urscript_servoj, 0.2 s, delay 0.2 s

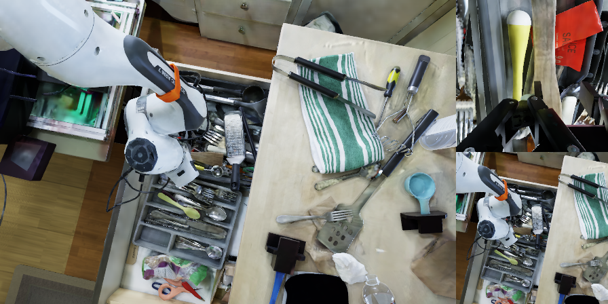R joints -28 17 -3 -145 41 160 -68, 389 -236 -117, 15 14 -98, 3 99 15, 45. Camera 517 -305 750, -2 11 -99, 98 18 0
servoj([-0.4856, 0.2892, -0.0592, -2.5234, 0.7114, 2.7919, -1.1816])
rq_move(123)

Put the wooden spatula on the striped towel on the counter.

servoj([-0.4683, 0.3289, -0.0939, -2.4831, 0.6495, 2.7439, -1.1176])
rq_move(122)
